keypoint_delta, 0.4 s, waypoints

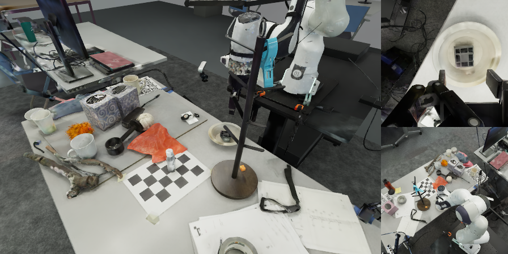R 176 499 727, -1 100 2, -32 2 -95, 59. Camera 657, 0 64 77, 100 0 0

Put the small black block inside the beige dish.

R495500502502502493504499493
